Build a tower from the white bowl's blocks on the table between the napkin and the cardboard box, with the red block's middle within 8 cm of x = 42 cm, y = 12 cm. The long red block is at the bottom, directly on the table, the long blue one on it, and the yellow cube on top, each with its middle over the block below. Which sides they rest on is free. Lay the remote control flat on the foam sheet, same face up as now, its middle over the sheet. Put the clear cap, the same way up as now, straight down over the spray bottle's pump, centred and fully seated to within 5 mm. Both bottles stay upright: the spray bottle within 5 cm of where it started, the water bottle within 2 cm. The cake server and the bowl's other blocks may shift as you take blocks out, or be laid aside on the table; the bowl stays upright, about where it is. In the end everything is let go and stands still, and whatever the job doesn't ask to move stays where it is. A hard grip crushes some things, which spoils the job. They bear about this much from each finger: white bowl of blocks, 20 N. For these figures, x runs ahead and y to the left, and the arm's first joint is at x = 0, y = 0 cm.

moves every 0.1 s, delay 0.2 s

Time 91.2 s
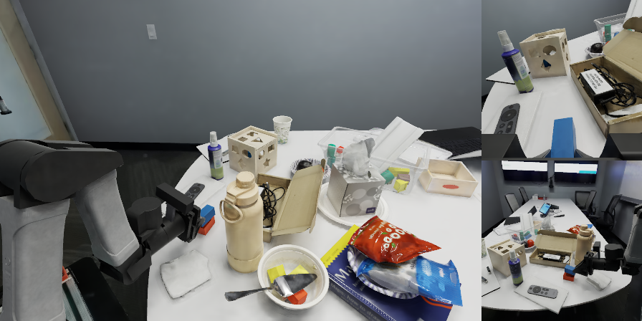C531 R467627381548519585584518448028

R498503511501496500500
R498503509500497500500
R498502505
R498501502
R498502501
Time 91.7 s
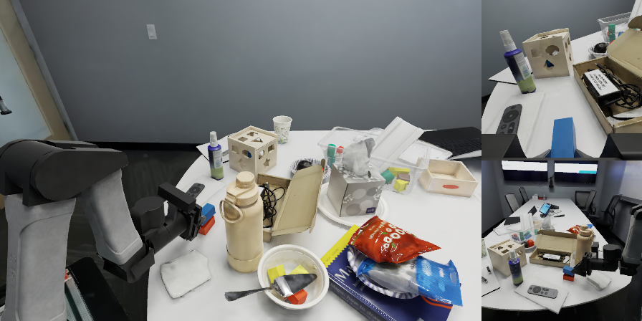C531 R467628384546518587585519450028

R499502500
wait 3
R499501499
R499502498499500501500
R499504498
R498507497498500501500
R498508498
R498508498
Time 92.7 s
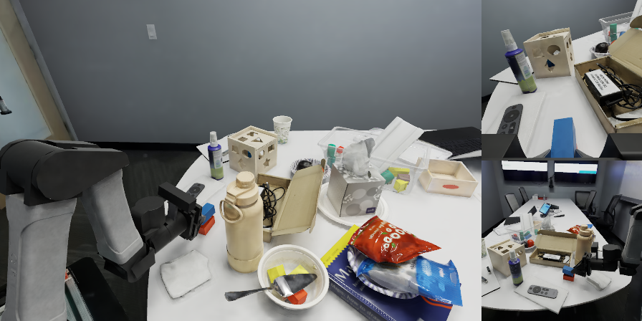C531 R467628384546519587585519451028

R499506498498500501500
R499502499
R499502499499500500524
R499502499499500500524
R499502499499500500516
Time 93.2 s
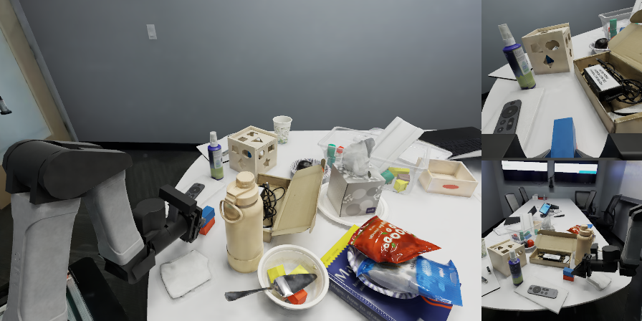C531 R466630383546521587585519451032

R499502499
R499502499
R499502499
R499502499
R496496494
R494491489501499500500
R490490476498502502500
R488489465496505503500
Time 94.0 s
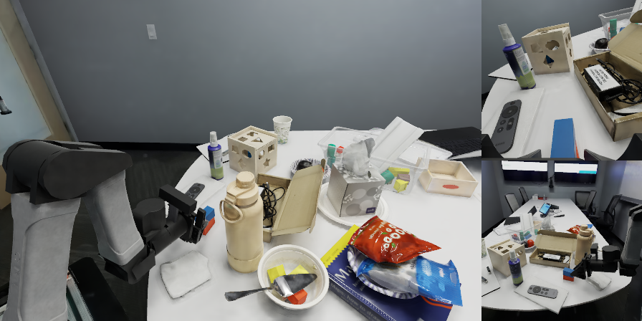C531 R466630383546521586585519451052

R485484464495508505500
R483485464494511507500
R484491465492512509500
R488499462490514510500
R493509460488514511500
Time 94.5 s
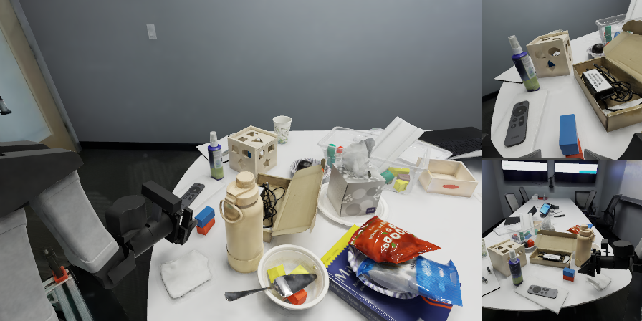C531 R460620375548520586583520449052

R495517457486514513500
R498520455486513514500
R499521455486512515500
R502521454487511518500
R506520453488511520500
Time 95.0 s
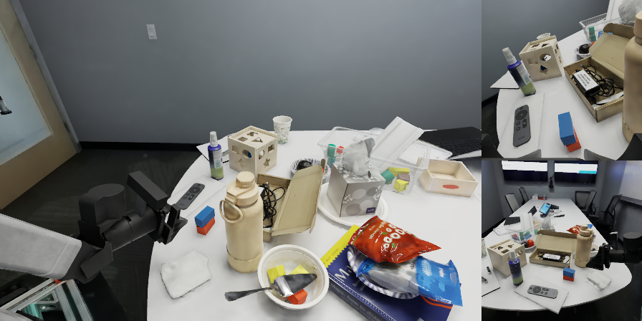C531 R457612366555527579575527439052

R509516454490511523500
R507510458492510525500
R508502460495510527500
R507498460497510529500
R508496457497512531500
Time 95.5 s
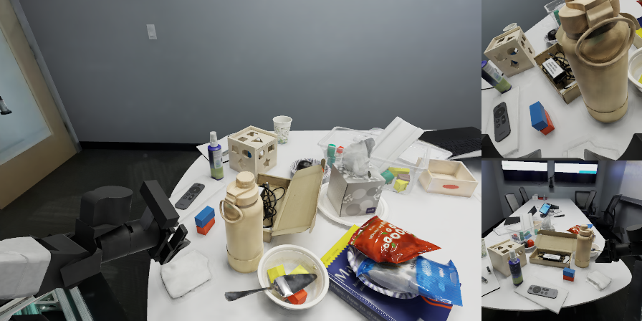C531 R464612352560543567558535426052

R506495456496513532500
R506493457495514534500
R506494458494516535500
R509497459492518538500
R510497459491520539500
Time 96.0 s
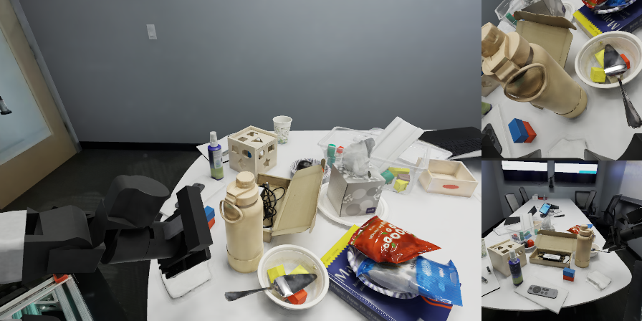C531 R478603334558564551523547415052

R516497464491523540500
R520496467491527539500
R524498476491530537500
R528499481489534534500
R531503491486536528500
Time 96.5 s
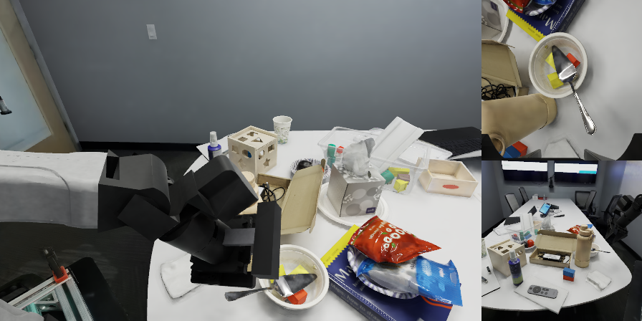C531 R495599324537588529479539410052

R534505498484537523500
R534509507482537517500
R533511517480536512500
R530518527480533506500
R528524532480530502500
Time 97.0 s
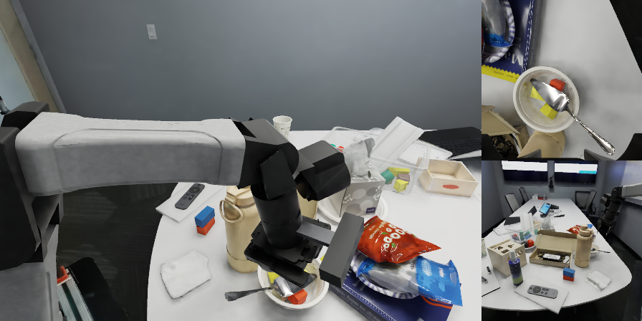C531 R515600328523597507442519421052

R515536527482521503500
R505544521484513506500
R492543504487508509500
R489536493488506509500
R490519487491505506500
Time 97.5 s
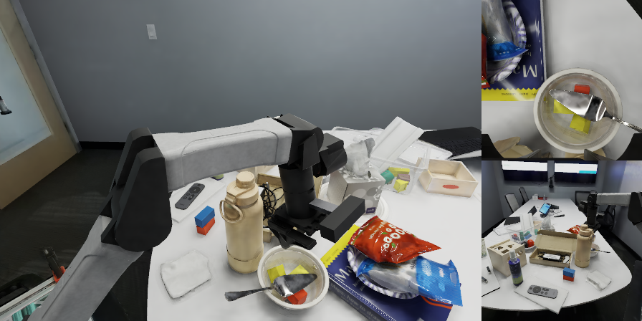C531 R525613347519597486425505434052

R493508487493504504500
R494504489494503503500
R494504490495502502500
R496504491495502502500
R496504491495502502500
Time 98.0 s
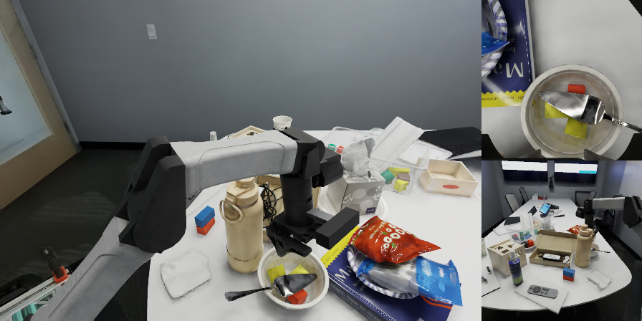C531 R524618346514597481423498436052

R496504492496502502500
R497504494497501502500
R498503497
R499502498
hold
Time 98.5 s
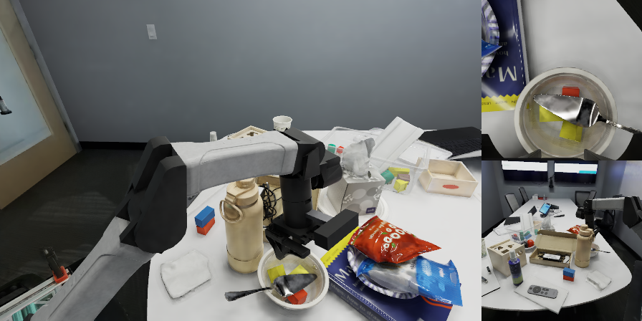C531 R523619344512597477423495437052

hold
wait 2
R500503500500500501495
R499508500499500502495
R497516501498499504500
R495522501497499506500
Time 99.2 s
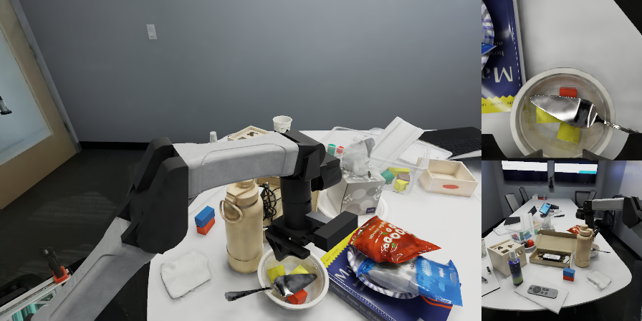C531 R522620344511596476423493437047

R494525501497499507500
R493525502496499507500
R492522503497498506500
R493518504498498505500
R493512505499498503500
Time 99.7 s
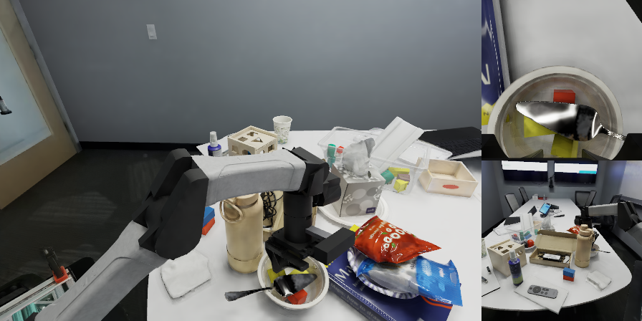C531 R521631343502596471424483438047

R494509505499498502500
R496505505
R496504504
R497504504
R497504503
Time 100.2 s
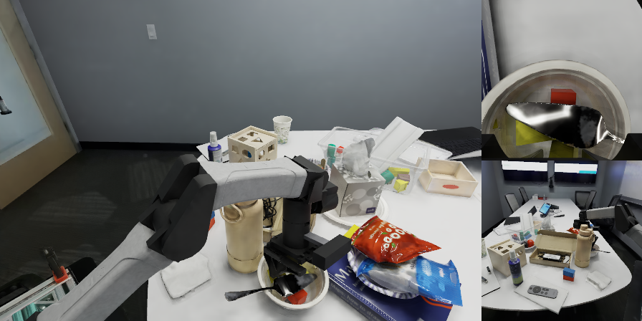C531 R519635343499595469425479437047

R497504503
R497504503
R497504503
R498504502
R500503501500500501495
R501502500500500500495
R502501500500500500490
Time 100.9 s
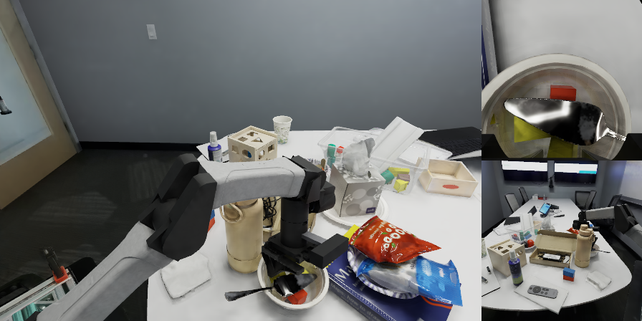C531 R518635344499595468426478437045

R503498501501500499490
R503497501501500499490
R503497501501500499490
R503497501501500499495
R503497501501500499490
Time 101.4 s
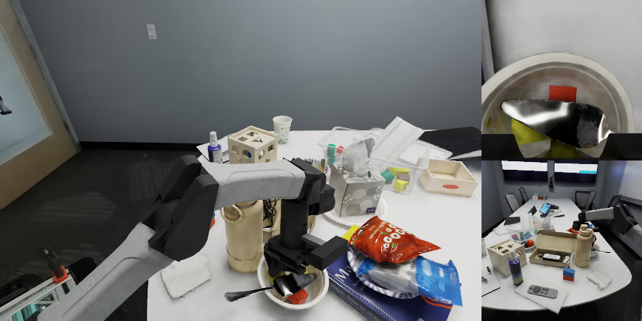C531 R518636344498595468426477437029

R502497501501500499490
R502497501501500499495
R502497501501500499490
R502497501501500499495
R502498501501500499495
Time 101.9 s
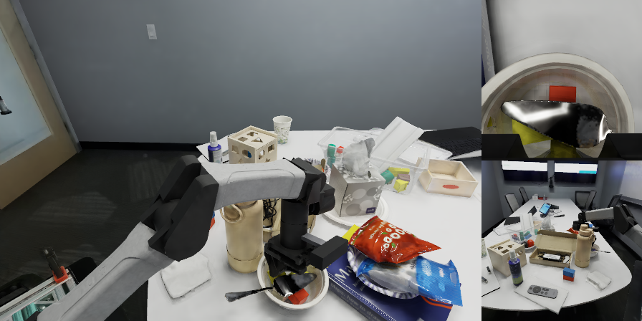C531 R518636344498595468426477437026

R502494502501500499495
R502490503502500498505
R503486505502500497500
R502483506503499497500
R504476508504499495500
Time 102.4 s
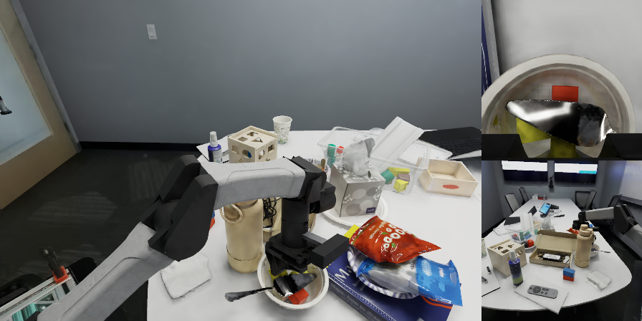C531 R519636344499595468426478437026

R504471510504498494500
R502458501505500493500
R501445492505502492500
R499442486505503492500
R497448484504503493500
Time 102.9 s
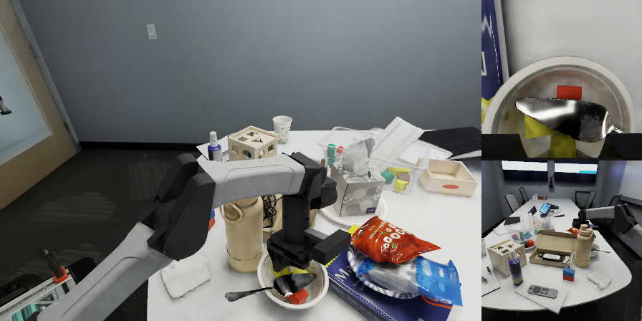C531 R520632345503596471425483436026

R496468484502503497500
R493486487
R491496491499501503500
R490497493499500503500
R491496494
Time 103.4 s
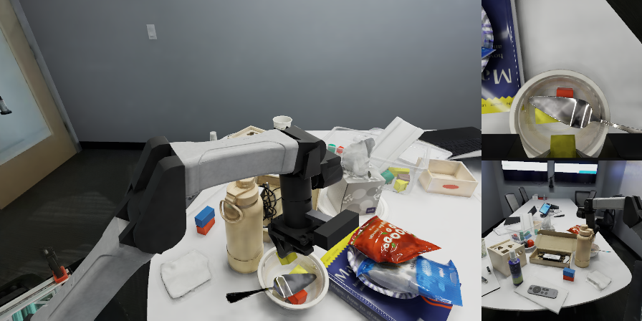C531 R522618343511596475422493438026

R491496494
R493494495
R496492497
R498491498
R498494499
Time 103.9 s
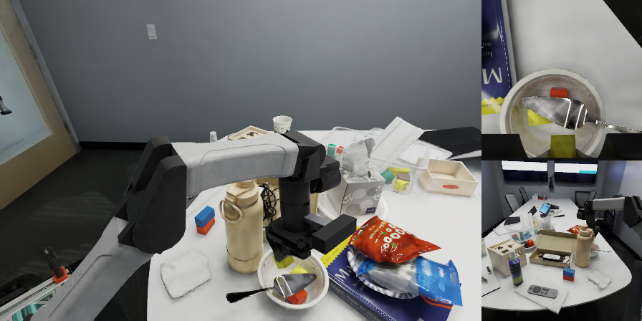C531 R520619342508596474422490438026

R498499499
R497502500
R498504500
R498504500
R499504500
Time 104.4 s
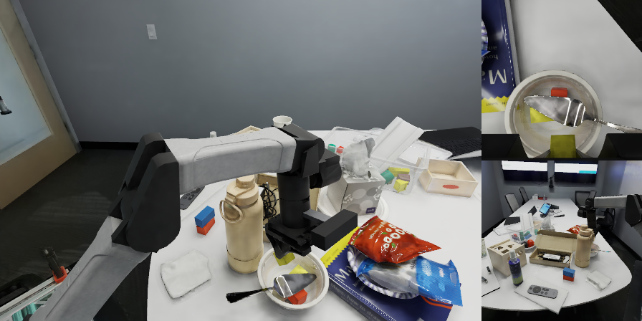C531 R520616341510596475422492438026

R499503501
R500503501
R500503501
R500503500
R501502500
R505488501504494496500
R509474502508488493500
R506458484511481489500
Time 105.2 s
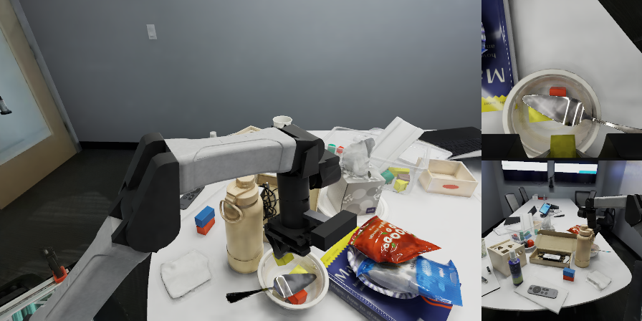C531 R520616341509596475423491437026

R507441468515476484500
R498438456513474480500
R494442455511473478500
R482457469506472477500
R474468483502472477500
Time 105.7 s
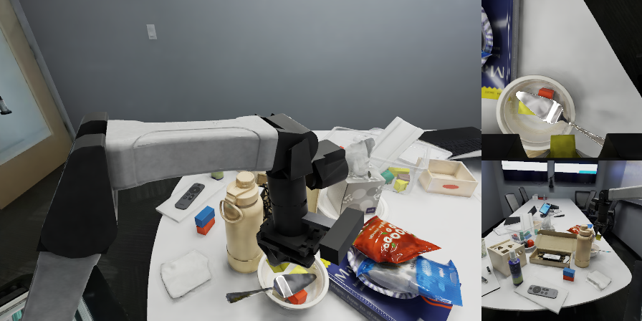C531 R514603327518598488437502423026

R466476499499473476500
R463476508498474473500
R458480524498473471500
R454483533497473470500
R459488542498473470500
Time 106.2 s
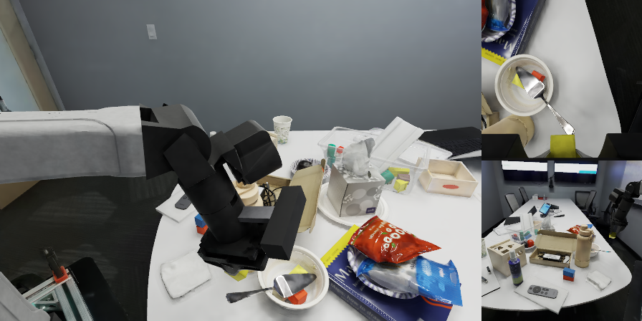C531 R494593319539592500467514407026

R465492547499475471500
R473492556504474471500
R477491564507473470500
R482492569510473472500
R485494571511473474500
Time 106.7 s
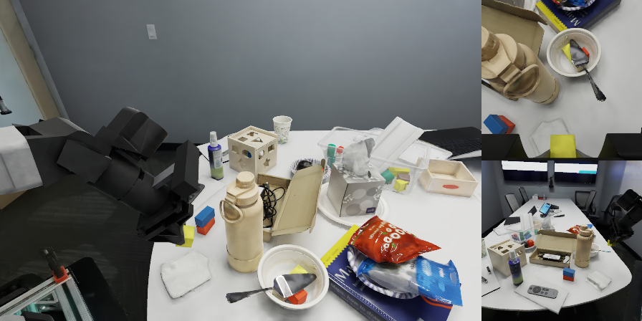C531 R469593336558578523517516403026

R496495568512476477500
R502496566511478478500
R509498564510481480500
R509499564510481481500
R511499563511480482500
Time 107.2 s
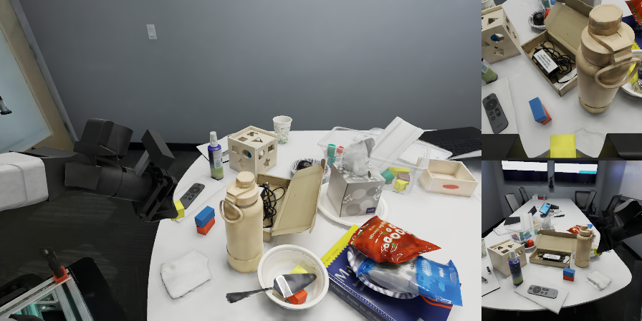C531 R460599359560561552558512419026

R511499563511479482500
R512503560510479484500
R514507557509480485500
R514519546505483489500
R516530534501488492500
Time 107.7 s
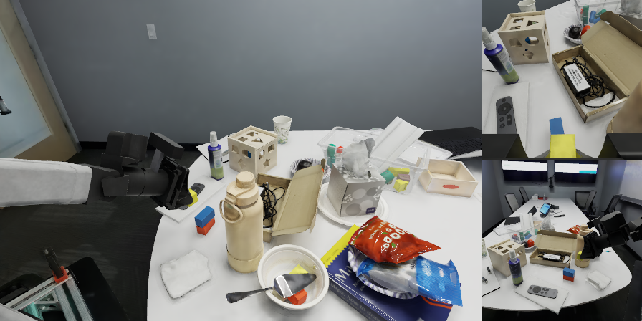C531 R463605376555551566575505434026

R512529522499492496500
R508524516499495498500
R505513513501497498500
R504507513502499498500
R504501512503499498500
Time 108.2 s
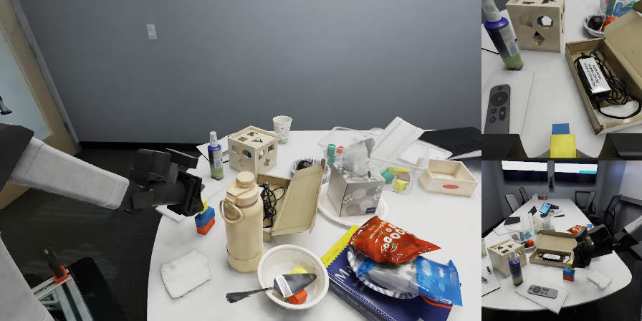C531 R467621383548555569583498444026

R504497511504500498500
R504493511505500498500
R504493511505500498500
R504493511504500498500
R504494511504500498500
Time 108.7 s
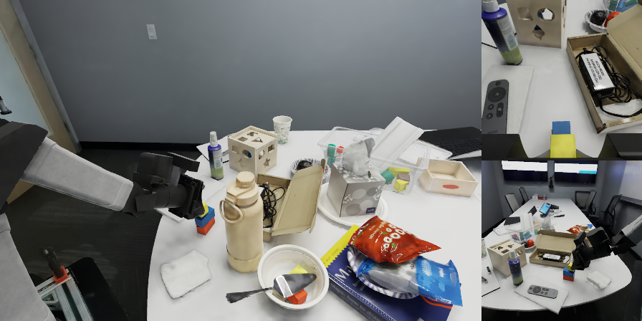C531 R467623383547555569583497445026

R504494510504500499500
R503494509503500499500
R503493507503500499500
R502493506
R501496503
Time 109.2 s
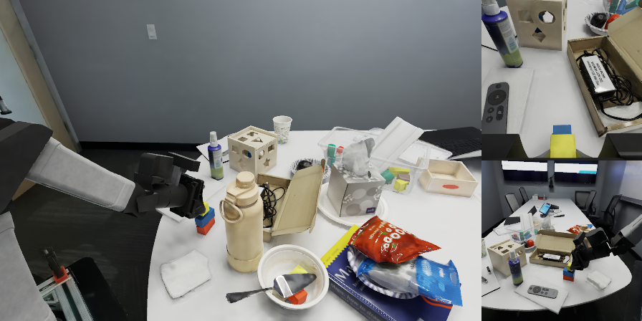C531 R467622385548553570583497445026

hold
hold
R499502499
R499502499
R499502499
R499502499
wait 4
R499503497
R498505496
R498508496498500501500
R498511495497500501500
R498514495496500502500
R498514496496500502500
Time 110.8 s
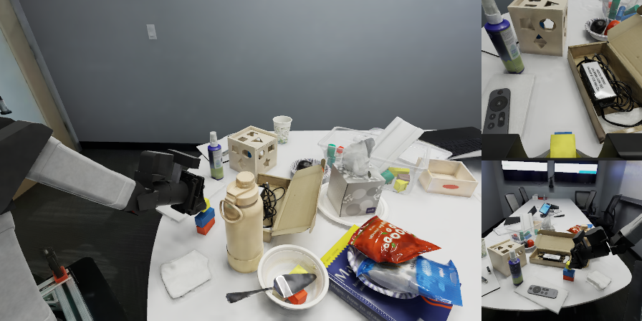C531 R468621386548552571583498445026

R498511496497500501500
R498507497
R499504498499500501524
R499503498499500501524
R499503498499500500516
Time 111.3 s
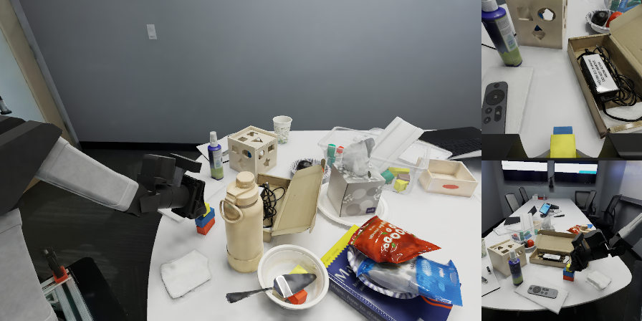C531 R468625386547555569583497445030

R499503498
R499503498
R500502497
R499502498
R498497495500500500500
R495492492502500499500
R494483489504499499500
R492474486506499498500
R491461487510499496500
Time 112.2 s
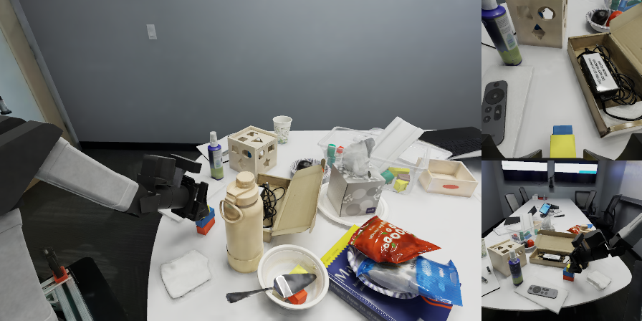C531 R467625385547555569583497445050

R490455487512499496500
R490462487510499496500
R490469490508499497500
R491483493505499498500
R493493494
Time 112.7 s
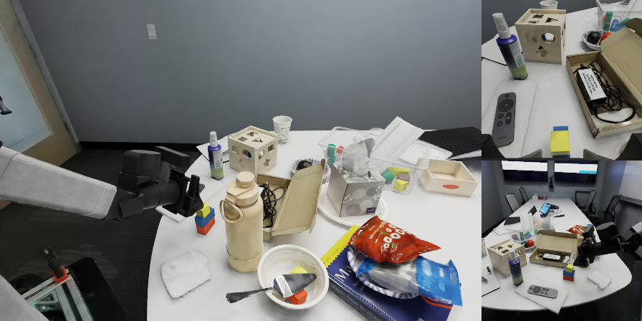C531 R465611380549544575584500445050

R494499494
R495498496
R495497496
R495496497
R496496497
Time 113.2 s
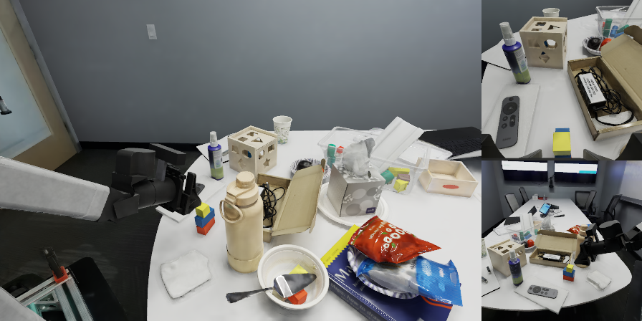C531 R464610380549543576584500446050

R498495499
R500497499
hold
hold
hold
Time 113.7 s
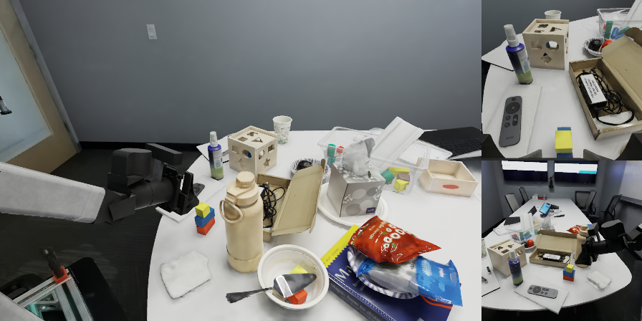C531 R463609379549542577584500446050

hold
hold
hold
hold
hold
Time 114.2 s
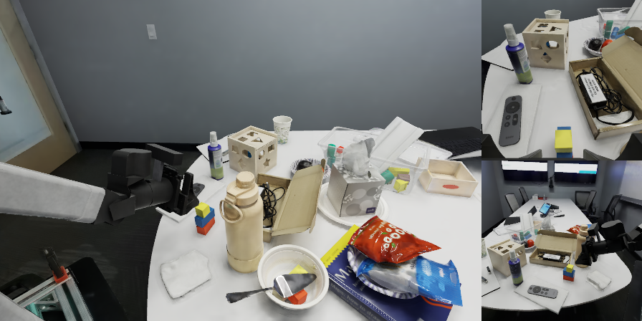C531 R463609379549542577584500446050

hold
hold
hold
hold
hold
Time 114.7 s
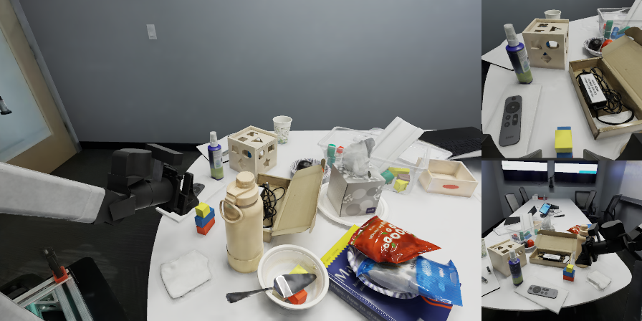C531 R463609379549542577584500446050

hold
hold
hold
hold
hold
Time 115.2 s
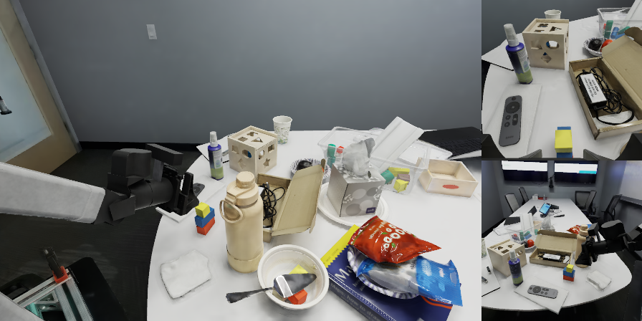C531 R463609379549542577584500446050

done
